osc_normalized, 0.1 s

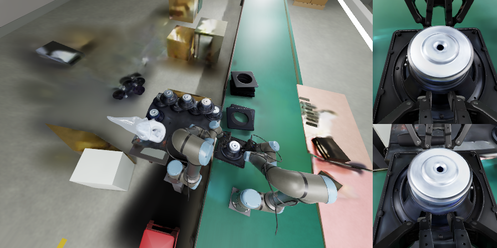R 389 -181 89, 3 59 -81, 100 -3 1, 32. L 393 -55 91, -1 -55 -84, -100 3 -1, 32. Camera -263 91 1304, 51 19 -84, 37 -93 1

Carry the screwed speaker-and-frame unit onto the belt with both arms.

[-0.002, -0.017, -0.007, 0.005, -0.004, 0.000, 0.27, -0.005, -0.017, -0.008, -0.003, 0.002, 0.000, 0.27]
